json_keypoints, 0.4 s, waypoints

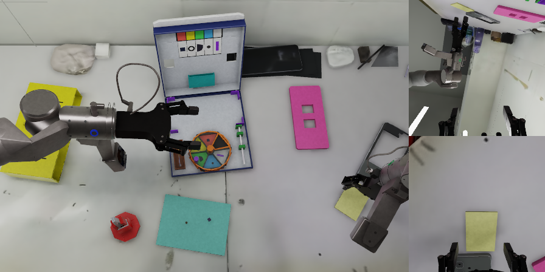R 302 -359 51, 0 0 -100, 57 82 0, 70. L 393 16 235, 2 -99 -16, 97 5 -23, 69. Camera 149 -1 863, 34 -1 -94, 0 -100 1
{"right": {"points": [302.1, -359.0, 170.8, 276.1, -395.6, 50.8, 327.6, -322.3, 50.8]}, "left": {"points": [390.9, 134.0, 253.9, 436.4, 17.9, 225.0, 349.8, 13.1, 245.6]}}

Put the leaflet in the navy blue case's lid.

{"right": {"points": [302.6, -359.3, 171.1, 275.4, -394.7, 51.0, 328.1, -321.8, 51.3]}, "left": {"points": [399.3, 131.8, 224.8, 444.7, 12.1, 228.2, 355.2, 11.6, 228.3]}}
